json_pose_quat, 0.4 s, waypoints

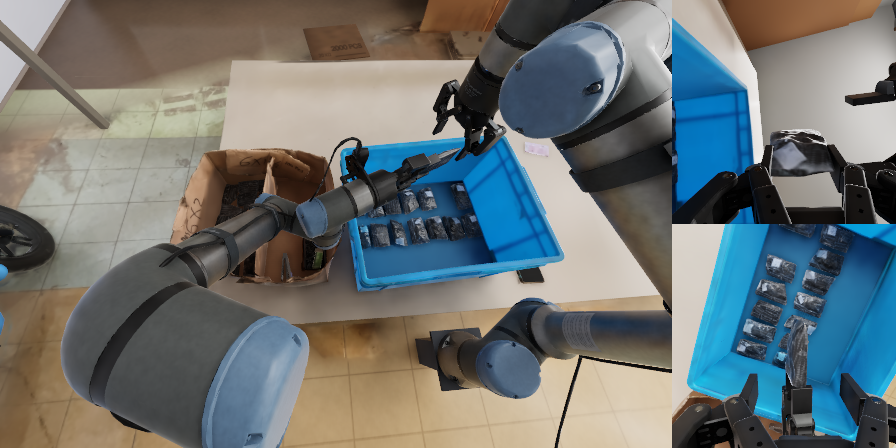R 457 -217 431, 0 0 -100, -91 -41 0, 73. L 444 -194 375, 41 -91 0, -10 -5 99, 50. Camera 117 64 831, 39 -7 -92, -7 -100 4
{"right": {"position": [0.457, -0.217, 0.431], "rotation": [0.001, 0.840, -0.543, 0.001], "gripper": 0.073}, "left": {"position": [0.444, -0.194, 0.375], "rotation": [0.680, 0.700, 0.109, 0.188], "gripper": 0.050}}

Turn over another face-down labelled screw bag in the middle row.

{"right": {"gripper": 0.072}, "left": {"position": [0.445, -0.193, 0.374], "rotation": [0.509, 0.663, -0.240, 0.493], "gripper": 0.010}}
